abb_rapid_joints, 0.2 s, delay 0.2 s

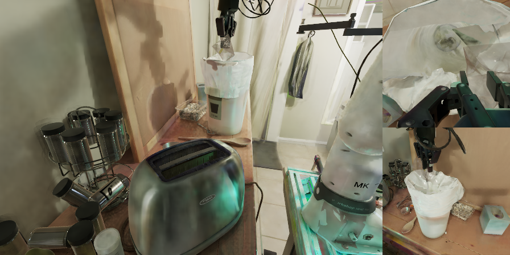R joints -27 -9 -11 -100 -1 90 -21, 386 -319 376, 0 2 -100, 29 96 2, 30. Camera 261 494 407, 29 -86 -43, -95 -31 -2
MoveAbsJ [-27.2,-9.2,-11.3,-99.6,-1.2,90.0,-20.7], vmax, fine, tool0;
g_MoveTo 30.2;

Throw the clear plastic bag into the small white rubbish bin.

MoveAbsJ [-28.2,-9.0,-13.2,-110.1,-2.6,101.1,-24.9], vmax, fine, tool0;
g_MoveTo 0.0;
